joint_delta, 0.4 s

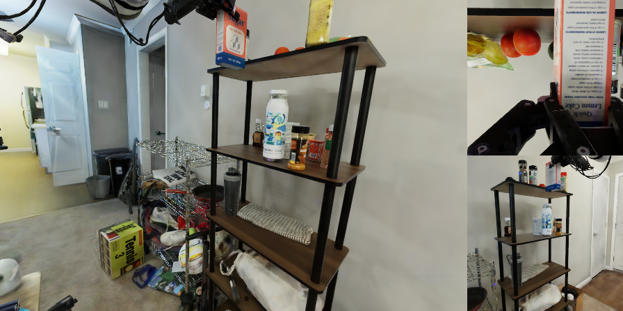R joints -10 -19 11 -106 2 164 2, 650 31 453, 96 0 -26, 0 100 -1, 36. Camera 217 -462 167, 67 71 -22, 73 -68 4

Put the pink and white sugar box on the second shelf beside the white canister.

R565469452367550594438464
